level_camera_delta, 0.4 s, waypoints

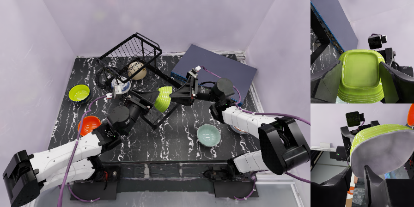R 54 565 371, -99 -8 15, -8 100 3, 20. L -22 583 385, 41 4 91, 34 -93 -11, 60. Camera 850, -2 86 51, 100 2 0

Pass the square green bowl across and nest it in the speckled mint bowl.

R500489504505502502487 L500500500500500500482
